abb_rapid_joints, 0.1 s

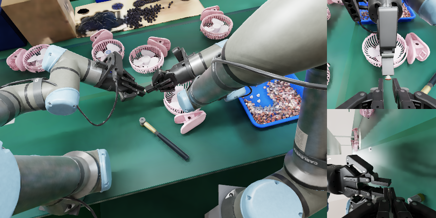R joints -58 -116 -129 2 155 31, 366 46 143, -28 88 -39, 12 -37 -92, 5. L joints -74 -72 -147 -49 46 88, 357 76 137, 21 -68 -71, -96 -29 0, 19. Camera -76 -102 738, 51 12 -85, 12 -99 -7
T_ROB_R: MoveAbsJ [-58.2,-115.7,-128.9,2.3,154.6,30.6], vmax, fine, tool0;
T_ROB_R: g_MoveTo 5.0;
T_ROB_L: MoveAbsJ [-73.6,-72.1,-146.9,-49.0,46.4,88.2], vmax, fine, tool0;
T_ROB_L: g_MoveTo 19.3;

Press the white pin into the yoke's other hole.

T_ROB_R: g_MoveTo 0.0;
T_ROB_L: MoveAbsJ [-74.1,-72.7,-147.3,-47.5,46.5,87.4], vmax, fine, tool0;
T_ROB_L: g_MoveTo 19.8;
